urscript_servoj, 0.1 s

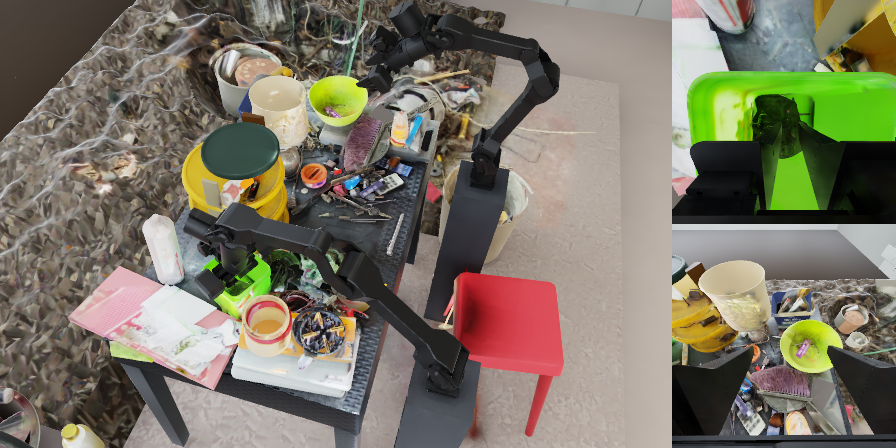R joints 0 69 74 -43 0 -1, 354 -311 288, 78 -1 -63, 0 -100 1, 86. L joints -8 139 131 -71 4 18, 508 233 69, 16 -9 -98, -44 -90 1, 19. Camera 79 850 1157, 18 -60 -78, -96 -29 0
servoj([0.0009, 1.2104, 1.2871, -0.7542, 0.0064, -0.0120]) # right
rq_move(0) # right
servoj([-0.1325, 2.4328, 2.2783, -1.2388, 0.0641, 0.3212]) # left
rq_move(200) # left

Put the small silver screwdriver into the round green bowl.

servoj([-0.1274, 2.3409, 2.2586, -1.2515, 0.0810, 0.3233]) # left
rq_move(177) # left
